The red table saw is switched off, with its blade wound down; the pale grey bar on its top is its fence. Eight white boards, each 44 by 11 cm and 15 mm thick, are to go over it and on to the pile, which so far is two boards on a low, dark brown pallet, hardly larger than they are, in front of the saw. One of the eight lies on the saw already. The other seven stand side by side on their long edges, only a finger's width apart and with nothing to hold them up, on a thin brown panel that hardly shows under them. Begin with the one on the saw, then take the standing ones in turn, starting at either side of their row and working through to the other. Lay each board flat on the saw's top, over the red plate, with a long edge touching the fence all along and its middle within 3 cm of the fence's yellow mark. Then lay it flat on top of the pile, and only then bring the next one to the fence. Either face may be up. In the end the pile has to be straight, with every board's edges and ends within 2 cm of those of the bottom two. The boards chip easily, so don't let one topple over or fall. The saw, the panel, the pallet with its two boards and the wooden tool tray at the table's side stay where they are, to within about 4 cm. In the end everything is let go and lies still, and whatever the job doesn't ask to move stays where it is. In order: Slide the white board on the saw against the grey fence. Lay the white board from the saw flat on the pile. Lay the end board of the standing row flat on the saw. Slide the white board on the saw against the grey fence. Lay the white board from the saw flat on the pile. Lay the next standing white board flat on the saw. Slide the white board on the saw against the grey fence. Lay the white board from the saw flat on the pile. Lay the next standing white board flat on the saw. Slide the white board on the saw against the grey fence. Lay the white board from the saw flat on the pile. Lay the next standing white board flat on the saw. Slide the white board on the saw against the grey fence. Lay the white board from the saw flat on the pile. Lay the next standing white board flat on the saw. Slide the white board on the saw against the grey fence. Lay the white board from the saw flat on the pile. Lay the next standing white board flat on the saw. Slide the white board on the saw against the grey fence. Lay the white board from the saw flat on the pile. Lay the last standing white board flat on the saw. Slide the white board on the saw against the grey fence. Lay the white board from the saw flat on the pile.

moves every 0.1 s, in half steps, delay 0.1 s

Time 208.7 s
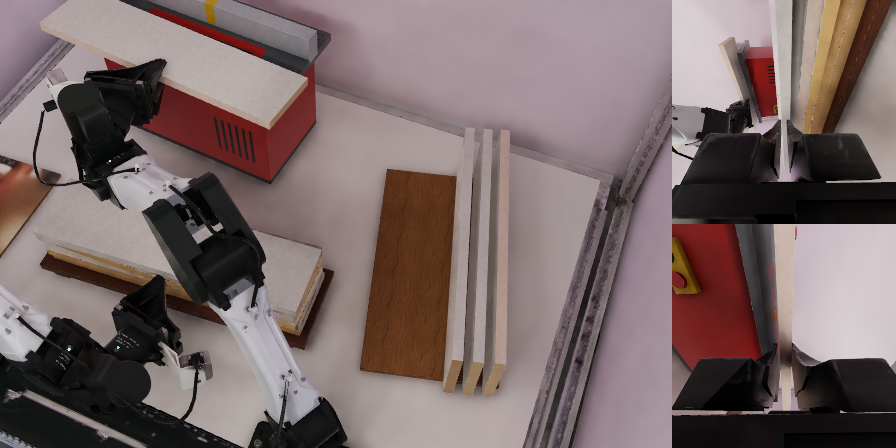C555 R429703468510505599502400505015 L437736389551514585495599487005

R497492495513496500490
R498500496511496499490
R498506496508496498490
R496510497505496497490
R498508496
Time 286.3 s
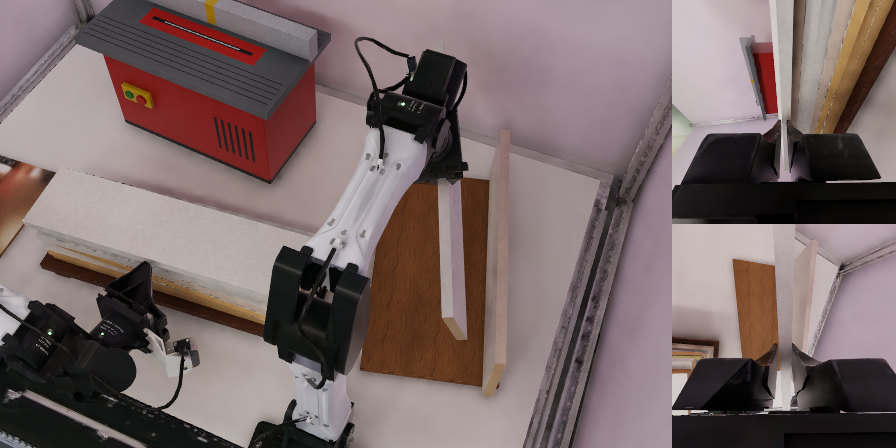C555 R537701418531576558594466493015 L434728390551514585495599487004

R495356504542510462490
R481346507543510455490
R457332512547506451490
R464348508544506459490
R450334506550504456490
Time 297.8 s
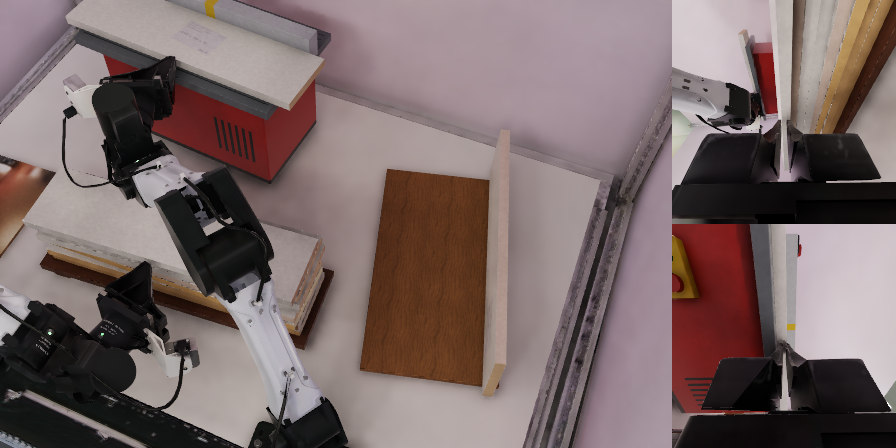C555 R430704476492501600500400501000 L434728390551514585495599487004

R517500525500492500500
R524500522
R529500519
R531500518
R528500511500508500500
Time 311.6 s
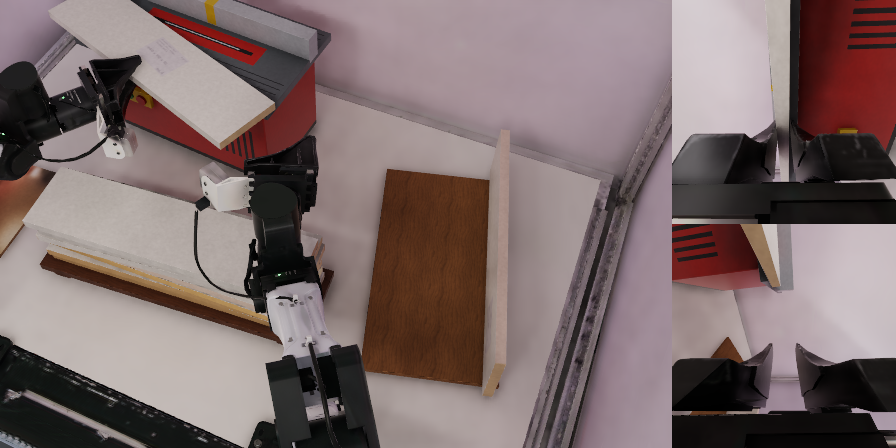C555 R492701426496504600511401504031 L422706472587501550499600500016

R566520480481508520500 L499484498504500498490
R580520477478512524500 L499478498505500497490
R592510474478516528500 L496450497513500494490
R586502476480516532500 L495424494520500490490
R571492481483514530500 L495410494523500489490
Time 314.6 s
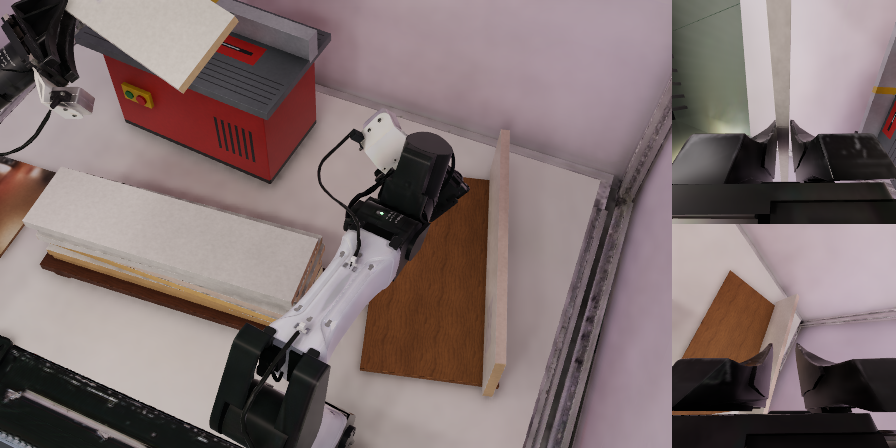C555 R542707416524549584571433519031 L414651448578460548524590536016

R532526487481518529500 L503586479447480501490
R532530487479520530500 L515608480439480507490
R532534484477522535500 L519622480434480510490
R525526488481516529500 L522618496443480512490
R529530486479518530500 L528616480444484513490
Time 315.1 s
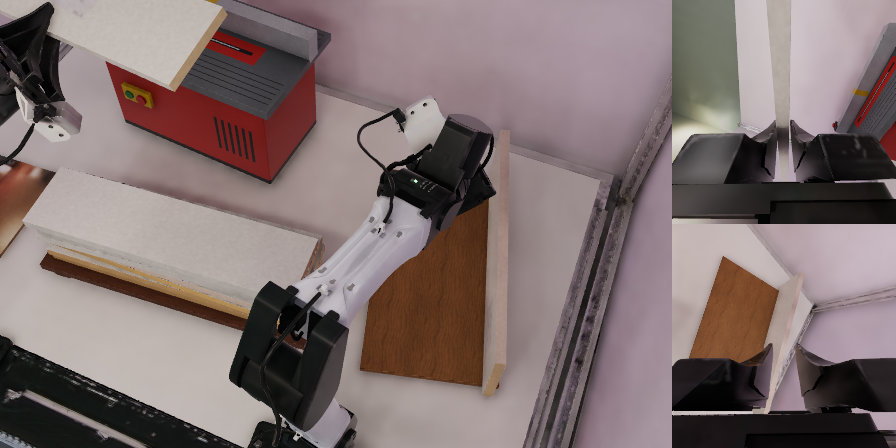C555 R552709415526561575584448514031 L414656435573471562525596514016

R523534482478518533500 L525608474447482514490
R518528487480516527500 L518592478452480512490
R523530487481518529500 L524584462457484512490
R518534482479518530500 L519574457460480513490
R519530484481518529500 L519570460461478512490
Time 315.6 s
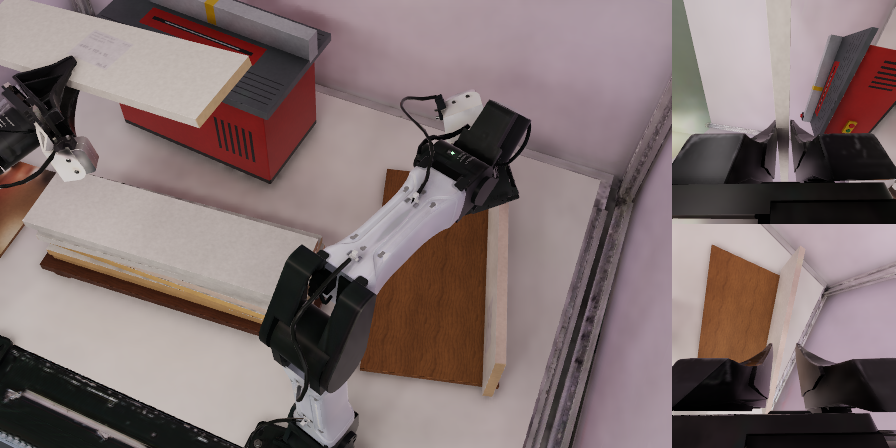C555 R557712414523571566592462509031 L417667428570490570518598495016

R519532484479520530500 L527576449464478517490
R514536482477520531500 L531588445467474523490
R513536485479518530500 L532594442469472528490
R512540483477520531500 L533592435476472529490
R510546480477520531500 L532588432483472530490
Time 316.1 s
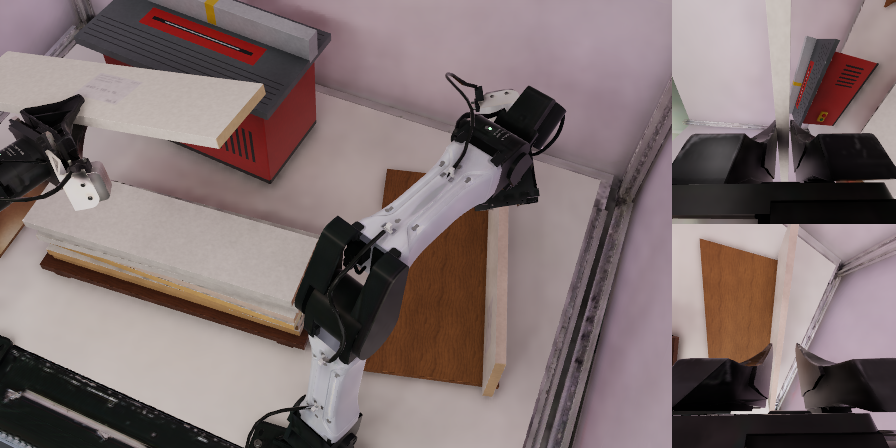C555 R564716414519581556598478499031 L422673414565509576513596477016

R508544480477520531500 L525584432490470529490
R505552482478518528500 L526588434495470527490
R502556481480518527500 L524592440503472525490
R496550482484512521500 L511584459509474523490
R493546486485508516500 L503588474512476521490
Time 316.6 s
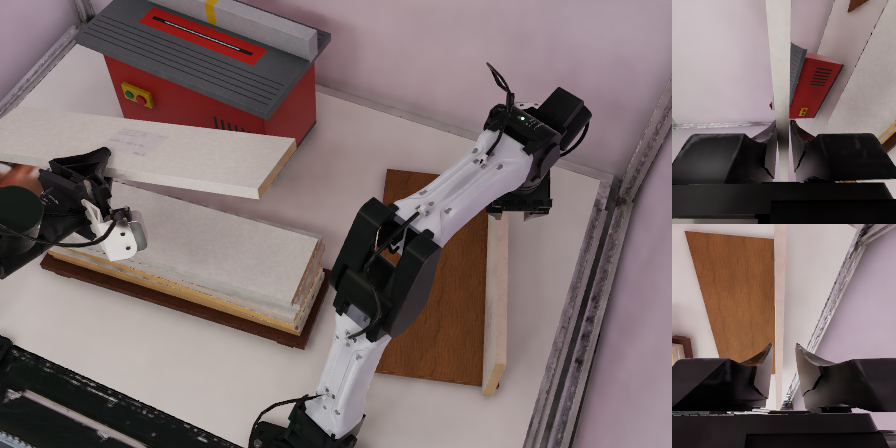C555 R568724413511588546599493489031 L431683399559520578507595470016

R492542488490506511500 L497588484517478516490
R494534492493502508500 L492588493518478514490
R494534492494502505500 L489598496520480515490
R494532492494500505500 L488610499519482517490
R494532492493500503500 L487612500520484519490
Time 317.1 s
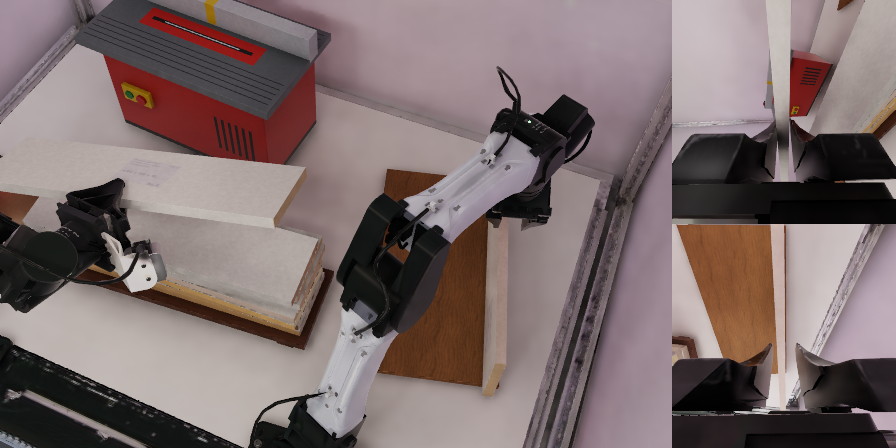C555 R567726412510589544599496486031 L432692396556520580508595470016

R494526492495500503500 L487608500519486517490
R494526492495500503500 L484606499520486515490
R494526492495498503500 L484606499521488516490
R494522492495498503500 L485608496523490520490
R495518494 L486604494525494524490
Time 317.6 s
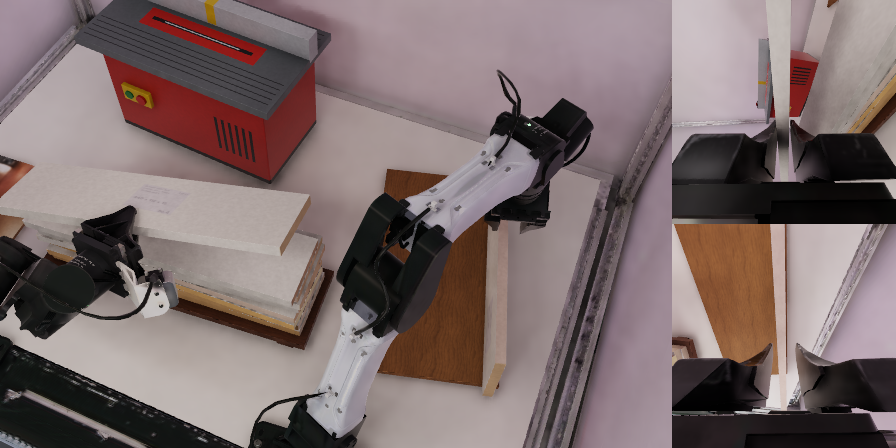C555 R567729412509590543599497486031 L434705395557519580508595471016

R498510496 L484598494525494524490
R499506498 L480588496525494524490
L479572501524492522490
L477566502524492522490
L476564505522492523490
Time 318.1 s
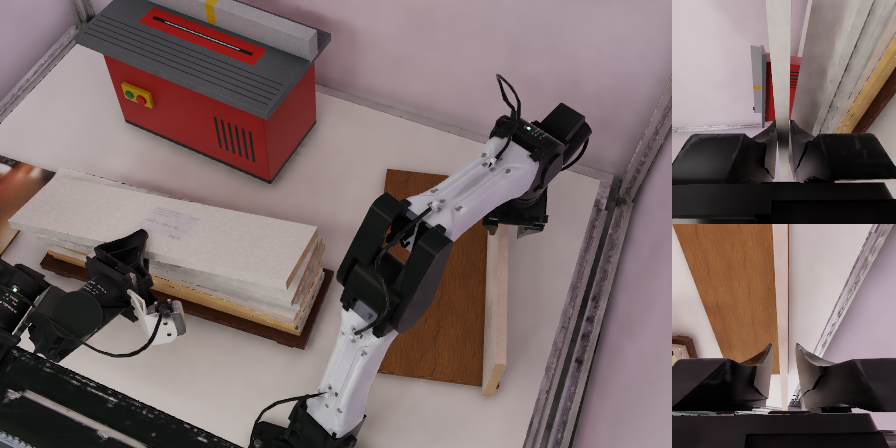C555 R567730411508590542599498486031 L436713393560517578505597475016

L473568504522492523490
L471570505523492525490
L471570505523492525490
L471570505523494525490
L474568506520494524490
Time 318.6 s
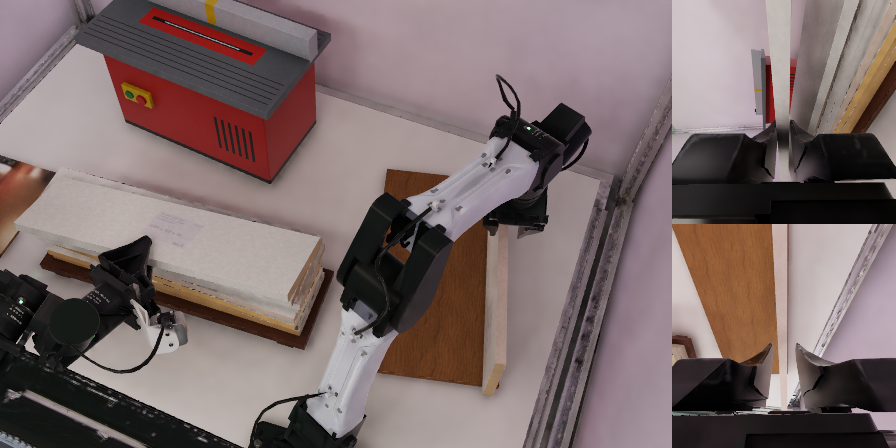C555 R567730411508590542599497486031 L436716392561514578504598479016

L472564507519492522490
L472558507517492521490
L470556508514490520490
L469556508514490520490
L469558508513490523490
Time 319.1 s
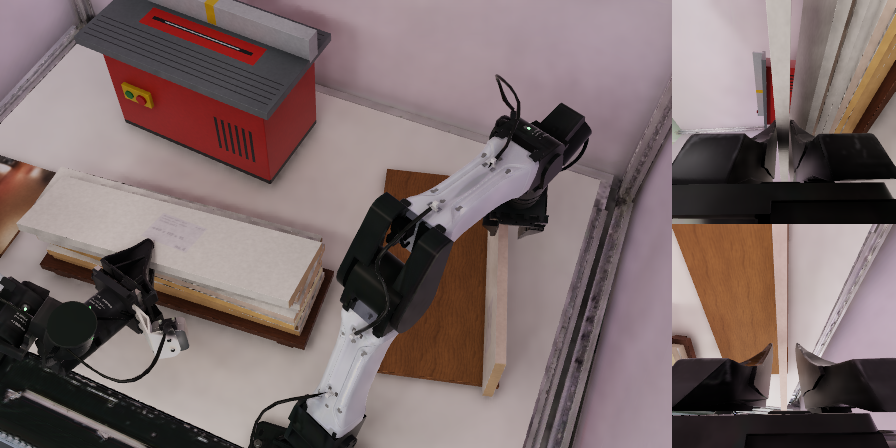C555 R567730411508590542599497486031 L437717392562513577504598481016

L469558508513490523490
L470554508512492521490
L477540509510492515490
L486518507504494505490
L493508503
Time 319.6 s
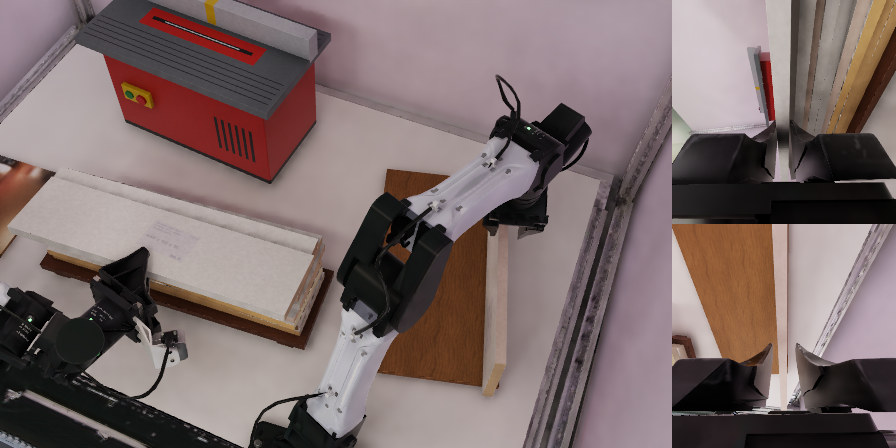C555 R567730411508591542599497486031 L434723392558513580496599487016

L497506504
L499506503
L501506502
L500506500
L500506500
L500506500
L502504499
L502504499
L502504499
L502504499
L502504499
L502510499499502503538
L502516499499502503538
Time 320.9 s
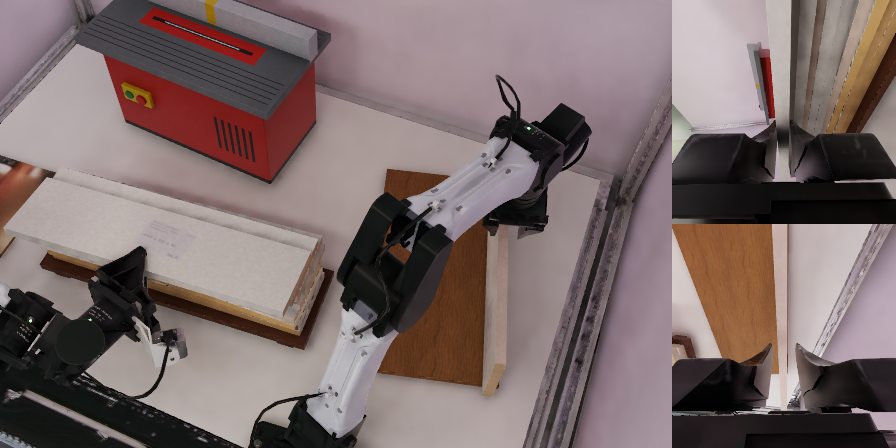C555 R567730411508591542599497486031 L433724393557512581496599487018

L502518499499502503534
L505514497
L507506497
L507502497
L509498491
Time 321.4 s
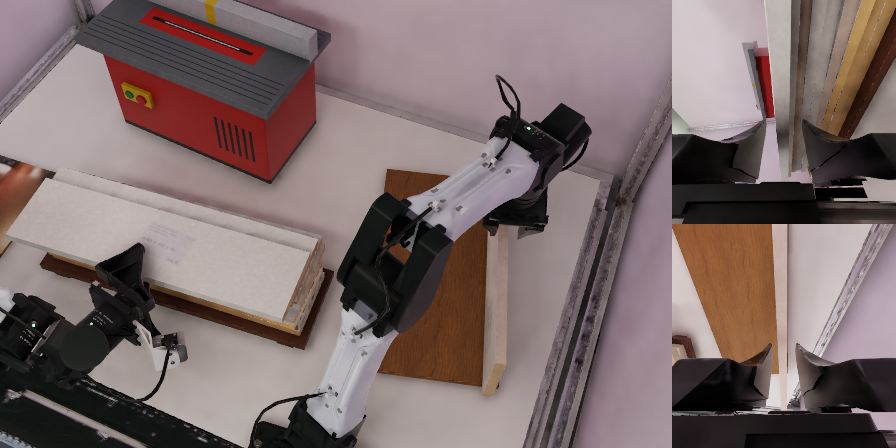C555 R567730411508591542599497486031 L432727393557513581496599487052

L508496485501500502500
L511496468501498502500
L514492451502494504500
L519484438502492504500
L514482438504490503500
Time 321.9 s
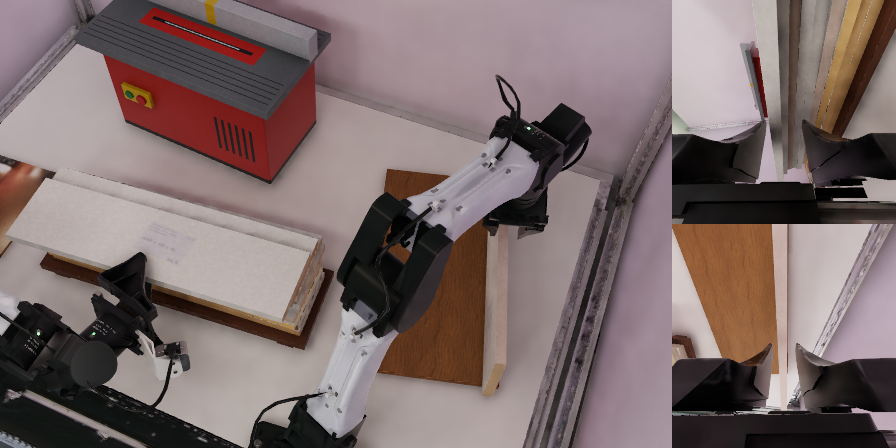C555 R567730411508591542599497486031 L434729387556514582497599485052

L502486457505490506500
L488492475509492509500
L483484493509494509460
L486472498510496506460
L494466496508498503466
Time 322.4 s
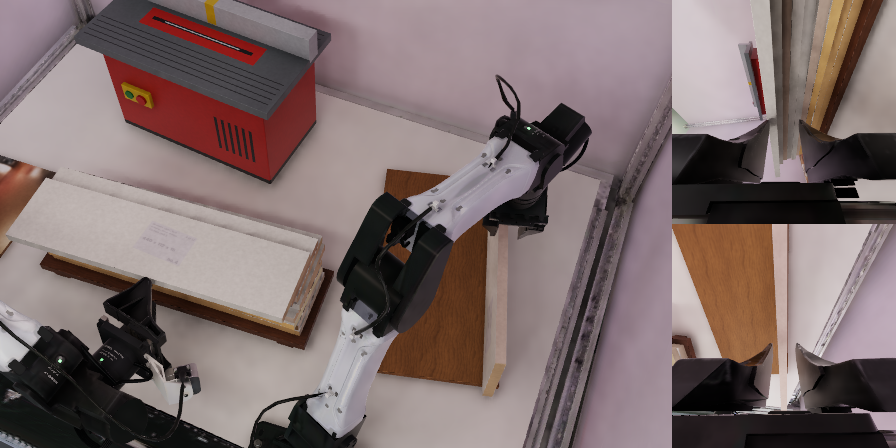C555 R567730411508591542599497486031 L435730382552516584496599484014

L499466494507498501493
L504468498507500501500
L508468503507500501500
L512468516508500503500
L513464532508500503500
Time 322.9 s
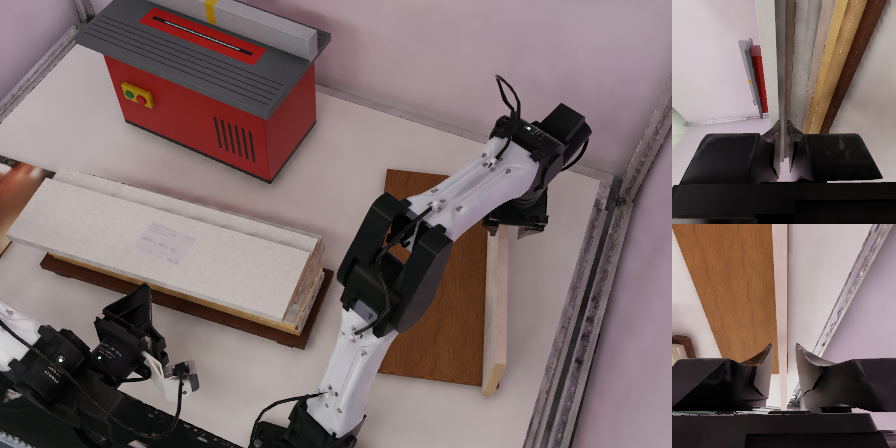C555 R567730411508591542599497486031 L435729381552516584497599484005

L518460542506500504500
L530452548
L534454543
L531456545
L519454544
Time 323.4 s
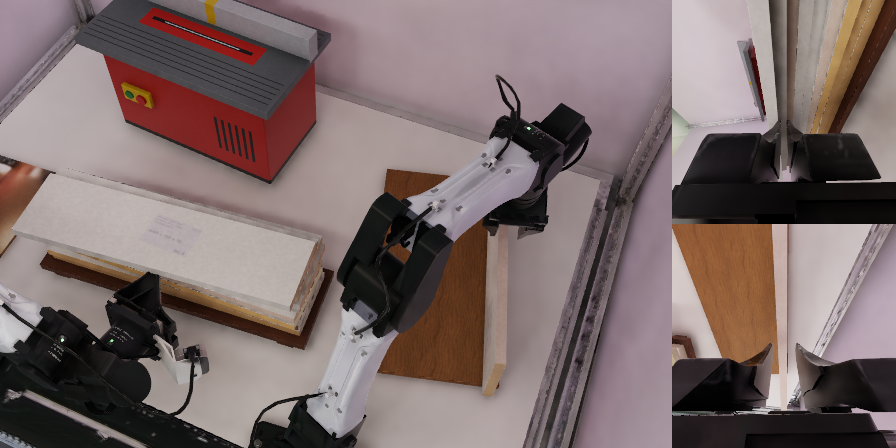C555 R567730411508591542599497486031 L437730390550516585494599485004

L514452542
L507456532503504496500
L501462526503504496500
R500502500 L498466519
R500506500498500501500 L496468515
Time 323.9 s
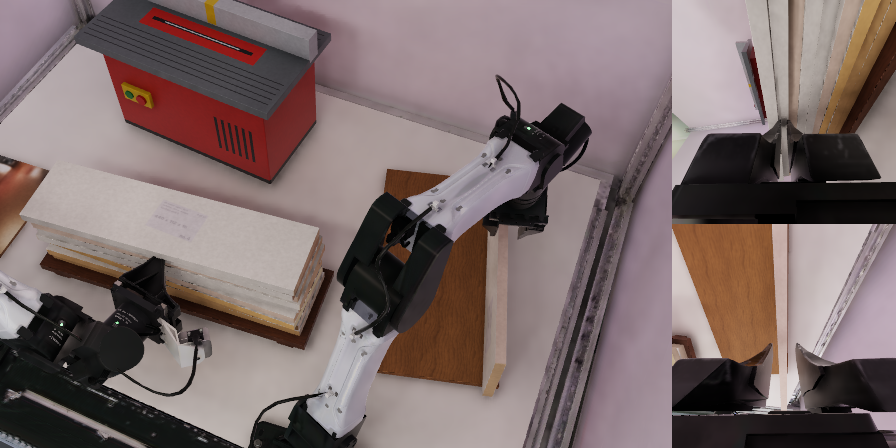C555 R567730411508591542599497486031 L437730395552516584494599486004

R500514500497500504500 L496468515
R498522501495500504500 L495468513
R498534501494500505500 L496466506
R498538501494500505500 L495464498
R500534500495500504500 L493462490
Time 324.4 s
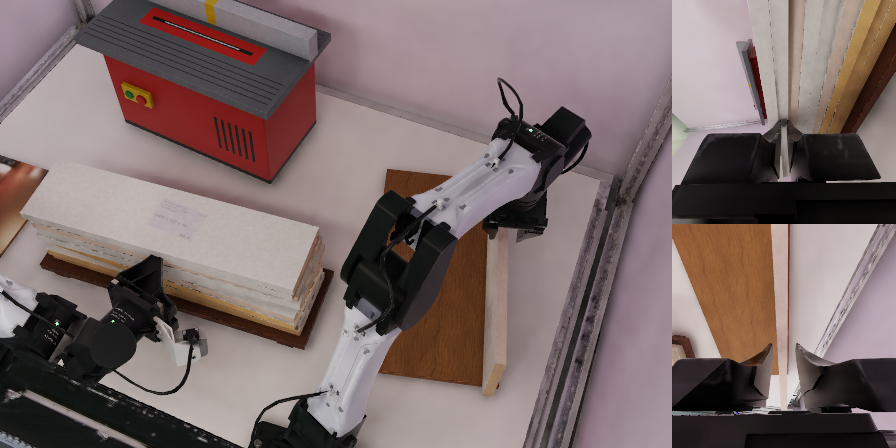C555 R567734411506592539599500486031 L436730395553515584494599486004

R501526502 L491458482
R504518503 L490456480
R504512505 L495454476
R504510505 L500454478
R504510505 L500454478
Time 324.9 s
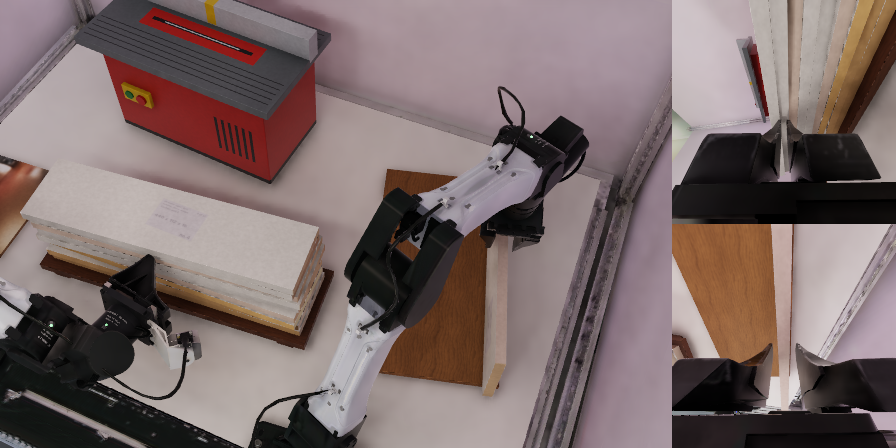C555 R566738411504593537599501486031 L434729393552515584493599486004

R504508505 L500456478
R504508505 L501456479
R504504505 L501458484
R504504505 L502460490
R504502503 L503460492
